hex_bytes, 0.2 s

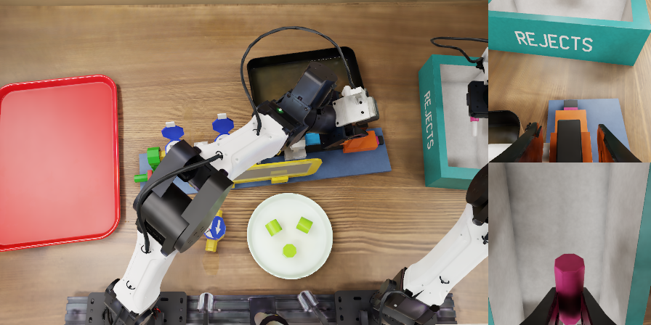R 501 803 378, 8 99 10, 99 -8 -7, 15. L 242 783 338, 86 50 10, 11 0 -99, 36. Camera 906, 0 95 31, 100 0 0

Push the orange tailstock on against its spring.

8058047F680380D805FFF8038077FE8008008009ED
